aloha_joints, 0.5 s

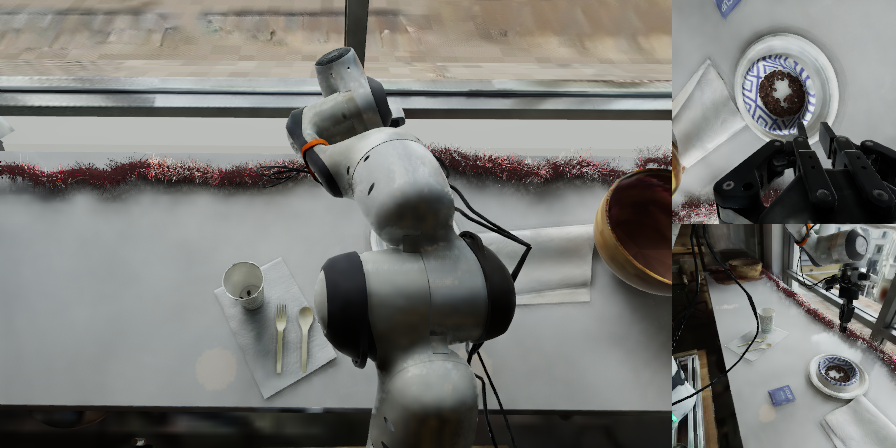R joints -6 32 11 -88 -26 102 51, 625 -46 153, -26 -34 -90, 52 74 -43, 21. Camera 82 81 1039, 46 -1 -89, -2 -100 0
[-0.102, 0.557, 0.200, -1.537, -0.454, 1.775, 0.883, 0.24]

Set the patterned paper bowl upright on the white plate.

[-0.118, 0.533, 0.206, -1.580, -0.449, 1.821, 0.887, 0.24]
